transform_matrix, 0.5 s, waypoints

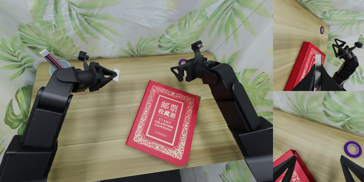R 559 -184 154, 64 35 -68, 40 -91 -8, 85. L 516 106 189, 32 -82 -47, 9 -47 88, 8. Camera 285 61 620, 35 -8 -93, -10 -99 5
right matrix: 0.651 0.402 0.644 0.559 0.222 -0.912 0.345 -0.184 0.726 -0.082 -0.683 0.154; gripper: 0.085
left matrix: 0.943 0.087 0.320 0.516 0.322 -0.468 -0.823 0.106 0.078 0.880 -0.469 0.189; gripper: 0.008

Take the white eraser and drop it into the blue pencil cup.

right matrix: 0.671 0.144 0.727 0.607 0.091 -0.990 0.112 -0.273 0.736 -0.009 -0.677 0.102; gripper: 0.089
left matrix: 0.852 0.071 0.519 0.533 0.426 -0.668 -0.610 0.154 0.304 0.741 -0.600 0.183; gripper: 0.000
